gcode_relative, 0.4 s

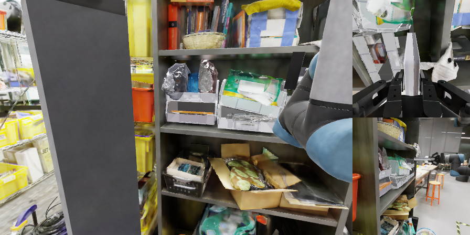R 577 -284 -115, 97 21 -10, 11 -4 99, 23. Camera -94 -382 -96, 65 72 -26, 74 -67 0

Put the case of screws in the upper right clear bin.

G91 G1 X125.2 Y42.0 Z-20.3 A-8.2 B8.5 C0.1 S0.1
